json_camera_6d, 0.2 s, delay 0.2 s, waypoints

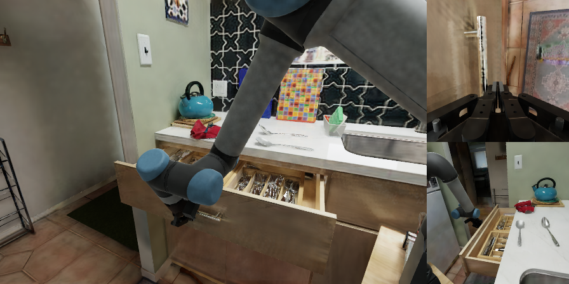R -73 241 673, 23 67 70, -37 73 -57, 1. Camera 301, -1 -94 -33
{"arm": {"position": [-0.073, 0.241, 0.673], "rotation": [0.900, 0.126, -0.417, -0.368, 0.731, -0.575], "gripper": 0.001}}

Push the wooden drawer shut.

{"arm": {"position": [-0.060, 0.225, 0.703], "rotation": [0.897, 0.137, -0.420, -0.379, 0.728, -0.571], "gripper": 0.000}}
